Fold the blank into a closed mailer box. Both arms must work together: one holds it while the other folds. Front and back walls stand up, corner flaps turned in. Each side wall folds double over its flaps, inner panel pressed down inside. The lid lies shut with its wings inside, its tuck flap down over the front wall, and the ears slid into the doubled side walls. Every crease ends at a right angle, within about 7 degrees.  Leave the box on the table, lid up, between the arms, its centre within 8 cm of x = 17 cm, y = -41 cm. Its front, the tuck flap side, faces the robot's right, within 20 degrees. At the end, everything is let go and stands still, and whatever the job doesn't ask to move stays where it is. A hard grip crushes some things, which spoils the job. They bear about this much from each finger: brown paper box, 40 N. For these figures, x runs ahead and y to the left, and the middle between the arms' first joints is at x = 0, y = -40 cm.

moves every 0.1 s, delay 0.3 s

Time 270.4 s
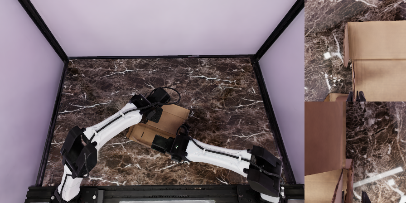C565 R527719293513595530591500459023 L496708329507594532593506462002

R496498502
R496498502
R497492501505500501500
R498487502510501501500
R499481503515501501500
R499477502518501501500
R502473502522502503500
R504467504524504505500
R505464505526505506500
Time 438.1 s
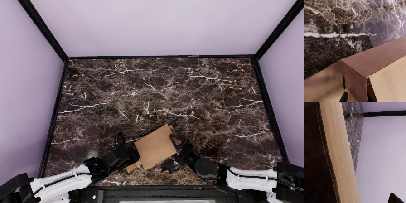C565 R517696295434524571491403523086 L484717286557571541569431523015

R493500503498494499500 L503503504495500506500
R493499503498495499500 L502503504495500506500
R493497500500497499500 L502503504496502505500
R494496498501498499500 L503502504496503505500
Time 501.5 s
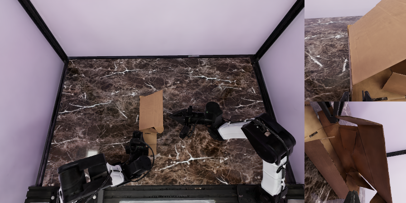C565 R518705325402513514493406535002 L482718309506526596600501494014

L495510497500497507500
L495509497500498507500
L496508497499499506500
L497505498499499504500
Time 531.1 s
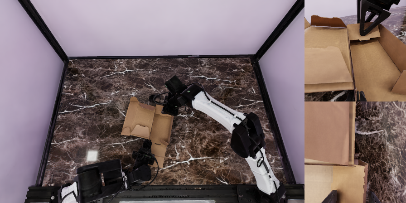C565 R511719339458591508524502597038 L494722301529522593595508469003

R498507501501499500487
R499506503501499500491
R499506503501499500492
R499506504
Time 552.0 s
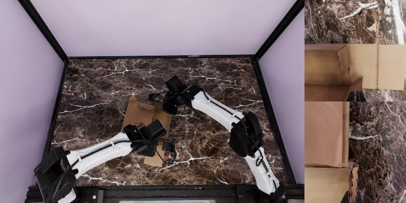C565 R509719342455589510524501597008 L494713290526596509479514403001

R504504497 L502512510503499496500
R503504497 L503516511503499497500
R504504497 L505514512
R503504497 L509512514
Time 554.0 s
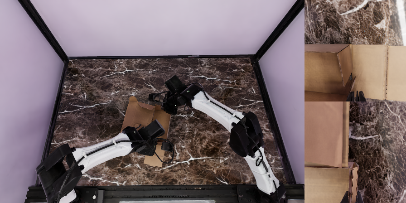C565 R509719342455589510524501597008 L498720294529595511480517404001

R503504497 L499489486
R503504497 L502482486
R504504497 L504474488
R504504497 L507469491501497499500
R503504497 L507472497502497498500
R503504497 L505477501502497498500
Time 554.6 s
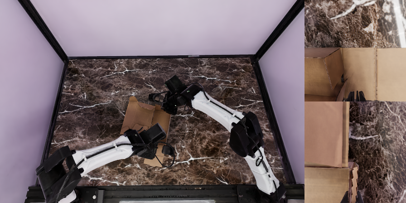C565 R509719342455589510524501597008 L498719289527596509477515404001

R504504497 L500484503502497499500
R504504497 L499487504502497499500
R504504497 L501487505502498498500
R504504497 L502487505503498498500
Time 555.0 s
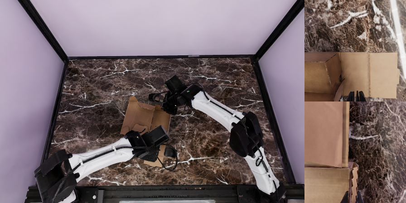C565 R509719342455589510524501597008 L500715287527596509478515404001

R504504497 L502487505503498498500
R504504497 L502490504502498498500
R503504497 L501495502
R503504497
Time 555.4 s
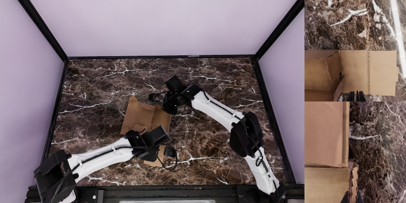C565 R509719342455589510524501597008 L500713288527596510479517404001

R504504497 L499503500
R504504497 L499503500
R503504497 L499503500
R503504497 L499503500
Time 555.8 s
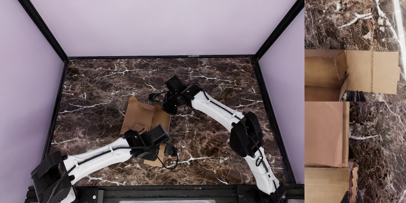C565 R509719342455589510524501597008 L500711289529595512480518404001

R503504497 L499503499
R504504497 L499502500
R504504497 L499502499
R503504497 L499503500
R503504497 L499502500
R503504497 L503505487498500501540
R503504497 L506508474497500501540
R504504497 L508511462495500501529
R504504497 L509514455494500502505
R503504497 L503522466495499502500
R504504497 L500528478496498501500
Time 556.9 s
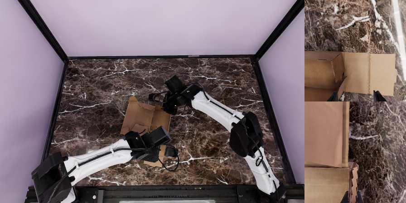C565 R509719342455589510524501597008 L502711284529595510480517404042

R503504497 L497535487497498501500
R503504497 L498538490
R504504497 L502535493
R504504497 L504531494
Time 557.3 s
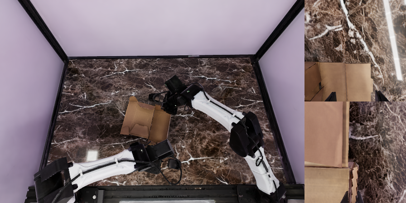C565 R509719342455589510524501597008 L502717275527596507480513403044

R503504497 L505526497
R504504497 L505523498
R504504497 L503519497
R503504497 L501516496
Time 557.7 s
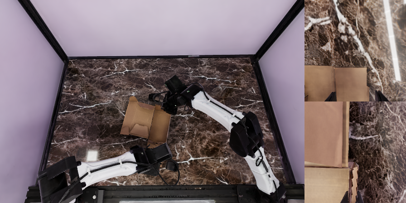C565 R509719342455589510524501597008 L502724274527596507480512403044

R503504497 L500513496
R504504497 L499512496
R503504497 L498511496
R504504497 L498507496
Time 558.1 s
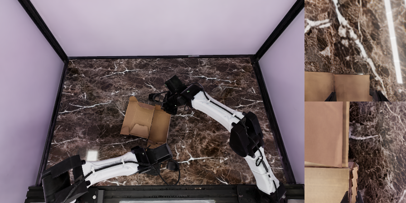C565 R509719342455589510524501597008 L503726275528596507481513403044

R503504497 L500504497
R504504497 L499504497
R504504497 L499504497
R503504497 L499504497
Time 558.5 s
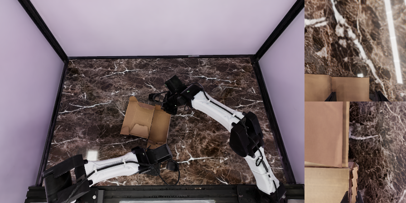C565 R509719342455589510524501597008 L503728275528596507481513403044

R503504497 L500504497
R503504497 L499504497
R503504497 L499504497
R504504497 L499504497
R504504497 L499504497
R504504497 L499504497
R503504497 L499506497
R503504497 L500508498
R503504497 L500508500
R504504497 L500508502
R504504497 L500507503
R504504497 L500507504
R503504497 L500507504
R503504497 L500507503
R504504497 L501507502
R503504497 L501507502
R504504497 L500507503
R504504497 L500507503
R504505497 L500507503
R503504497 L501507502
R503504497 L501507502
R503504497 L501507503
R503504497 L500507503
R503504497 L501507503
R504504497 L501507502
R503504497 L501505504
R504504497 L501504507
R504504497 L502504510
R503504497 L503504512
R504504497 L502504511
R504504497 L500504509
R503504497 L500504508
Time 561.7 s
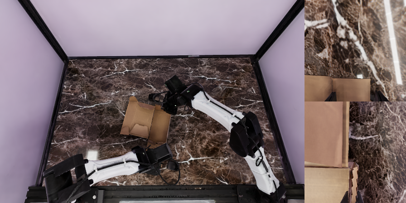C565 R509719342455589510524501597008 L503728275528596506481511402044

R503504497 L500504508
R504504497 L500504508
R503504497 L500504509
R503504497 L500504508
R504504497 L500504508
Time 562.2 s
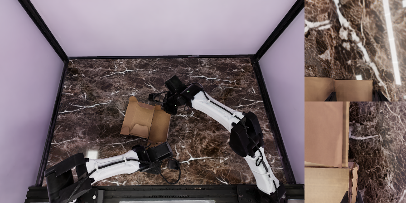C565 R509719342455589510524501597008 L504728275528596504481510402044

R504504497 L500503508
R504504497 L500503508
R503504497 L500504508
R504504497 L500503508
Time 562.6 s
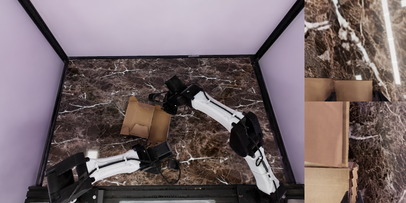C565 R509719342455589510524501597008 L504728275528596503480509403044

R503504497 L500503508
R504504497 L500504508
R504504497 L500503509
R504504497 L501502511
R504504497 L501502511
R503504497 L500502511
R503504497 L500502511
R503504497 L500502511
R504504497 L500502511
R504504497 L500502511
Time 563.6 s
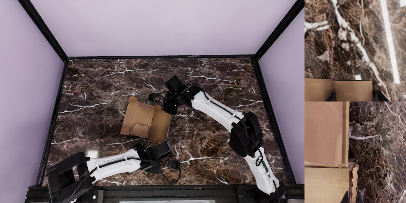C565 R509719342455589510524501597008 L504728275528596502480508402045

R504504497 L500502510
R503504497 L500502510
R503504497 L500502510503499500500
R504504497 L500502511503499500500
R504504497 L500502511503499500500
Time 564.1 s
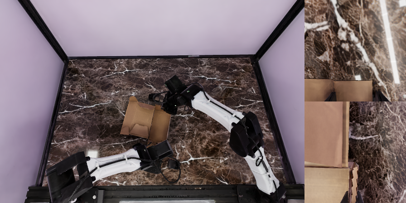C565 R509719342455589510524501597008 L504728276528596502479508403045

R504504497 L500502510503499501500
R503504497 L500502510503499501500
R504504497 L500502510503499501500
R504504497 L500502510504499500500
R504504497 L500502510504499500500
R503504497 L500501511504499500500
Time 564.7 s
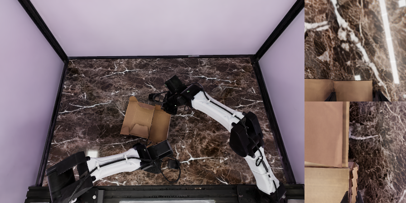C565 R509719342455589510524501597008 L504728276528596501479507402045

R503504497 L500501511504499500500
R503504497 L500501511504499500500
R503504497 L501500511504499500500
R504504497 L500500511504499500500
R504504497 L501499511504499500500
R504504497 L501498511504499500500
R503504497 L500497511504499500500
R504504497 L500495511505499500500
R503504497 L501492511506499500500
R504504497 L501489512507499500500
R504504497 L501485512509499499500
R503504497 L501480512512499499500
R504504497 L501475513515499498500
R504504497 L500470515518499497500
R504504497 L500464517519498496500
R503504497 L501461518519498495500
R503504497 L502461518518498495500
R504504497 L500469515514498496500
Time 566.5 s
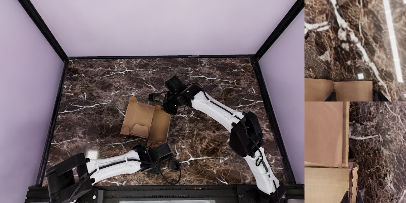C565 R509719342455589510524501597008 L504726276527596508478515404045

R504504497 L500476508510500497500
R504504497 L501480502506501496500
R504504497 L502482499504502496500
R504504497 L503482498504502496500
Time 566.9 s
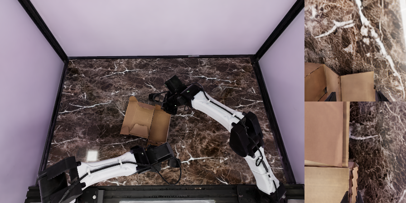C565 R509719342455589510524501597008 L503721281528594521481527405045

R504504497 L502482497503502496500
R504504497 L502484497503502496500
R504504497 L501490498502501498500
R504504497 L500498499
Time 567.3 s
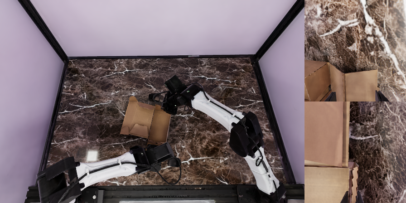C565 R509719342455589510524501597008 L504719282529593523481529406045

R504504497 L499503500
R504504497 L499504500
R504504497 L499504500
R504504497 L499504500
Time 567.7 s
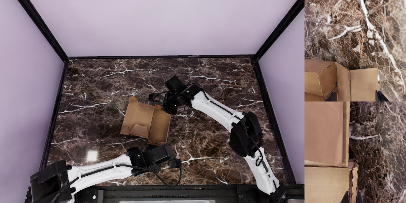C565 R509719342455589510524501597008 L504715281532591525481532407045

R503504497 L499504500
R504504497 L499504500
R503504497 L499504500
R504504497 L499504500
R503504497 L499503500
R504504497
R504504497
R503504497
R504504497
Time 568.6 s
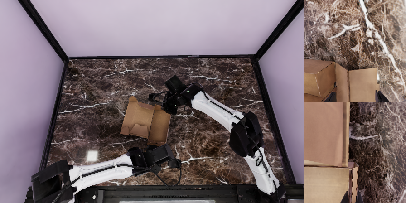C565 R509719342455589510524501597008 L504716281531592525481531407045

R504504497 L496495503505510498535
R504504497 L491490505510520497535
R504504497 L487486508514528495522
R504504497 L487476511517533492500
R504504497 L493468514518535489500
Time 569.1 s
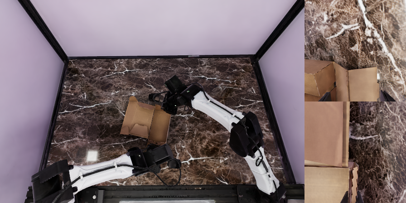C565 R509719342455589510524501597008 L503718281531592524474533409079

R504504497 L497468512519537488500
R504504497 L491478509520541489500
R504504497 L484488507521544489500
R504504497 L478493507522547489500
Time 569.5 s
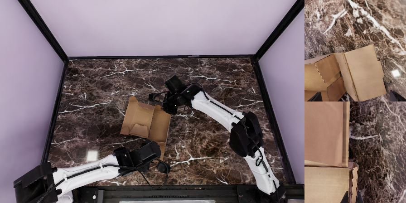C565 R509719342455589510524501597008 L496713284540588527451545426079

R504504497 L478492506523549488500
R504504497 L496499504519539488500
R504504497 L510508501514528489500
R504504497 L522512498509518491500
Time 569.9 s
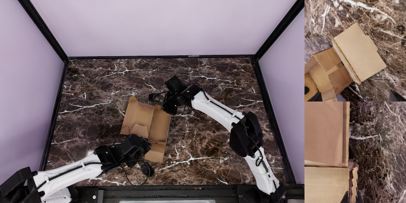C565 R509719342455589510524501597008 L485715288552583522430556455079

R504504497 L524515499504511492500
R504504497 L520506499503507493500
R503504497 L516498498502505493500
R503504497 L511493497502504493500
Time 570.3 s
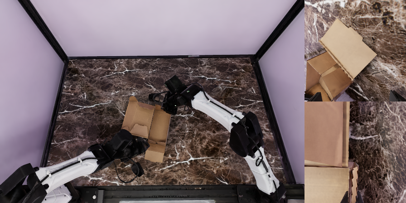C565 R509719342455589510524501597008 L486720290559579518425561474079

R504504497 L509493497501504494500
R503504497 L507494496501504495500
R504504497 L506495495500503495500
R504504497 L505496496500503496500
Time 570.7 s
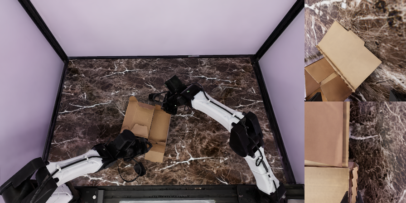C565 R509719342455589510524501597008 L488721291561577519426563477079

R504504497 L503497496500502497500
R504504497 L502498497
R503504497 L501498499
R504504497
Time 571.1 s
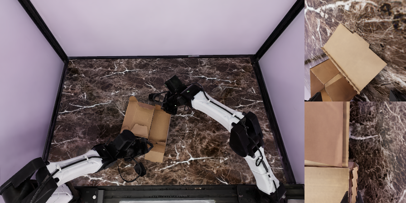C565 R509719342455589510524501597008 L489720290564575517428566479079

R504504497
R504504497
R504504497
R504504497
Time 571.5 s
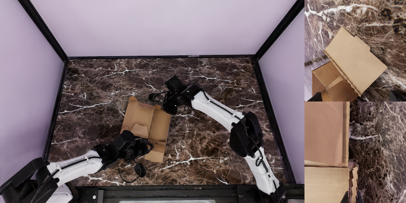C565 R509719342455589510524501597008 L490720290565575517428567479079

R503504497
R503504497
R504504497 L504500502
R504504497 L508501504
R504504497 L513502506
R504504497 L516502508
R504504497 L518502510
R503504497 L518501511
R503504497 L517501511
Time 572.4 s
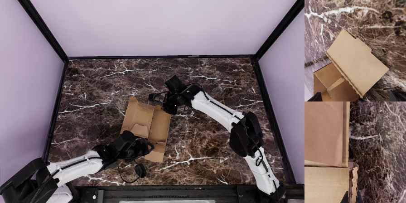C565 R509719342455589510524501597008 L491720289565575516428566480079

R504504497 L516501511500497500500
R504504497 L514501511500496500500
R503504497 L513501510500496500500
R504504497 L511499510500496501500
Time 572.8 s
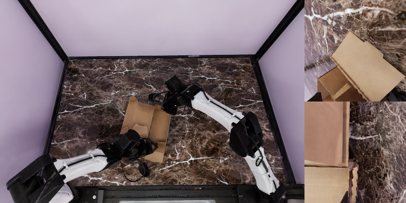C565 R509719342455589510524501597008 L495720290565574515428567482079

R504504497 L509497510499496501500
R504504497 L509492509499497500500
R504504497 L508490508499497500500
R504504497 L507488508499497500500
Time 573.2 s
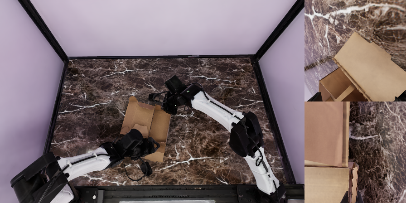C565 R509719342455589510524501597008 L497720291564575516427566482079

R503504497 L507485509499497499500
R504504497 L507482510499497499500
R504504497 L507478511500497498500
R503504497 L507474512500497497500
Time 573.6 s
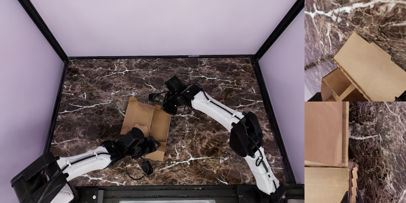C565 R509719342455589510524501597008 L497719292563576516426565481079

R503504497 L507472512501497497500
R503504497 L507470512501498497500
R504504497 L507471512500498497500
R504504497 L507471513500498497500
